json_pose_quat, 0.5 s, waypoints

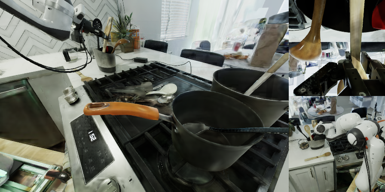R 710 -179 216, 72 -45 -53, 55 84 3, 23. Camera -50 -633 311, 80 22 -55, 24 -97 -3
{"arm": {"position": [0.710, -0.179, 0.216], "rotation": [0.466, 0.257, 0.837, -0.126], "gripper": 0.023}}

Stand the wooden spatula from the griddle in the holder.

{"arm": {"position": [0.710, -0.175, 0.192], "rotation": [0.468, 0.265, 0.835, -0.120], "gripper": 0.000}}
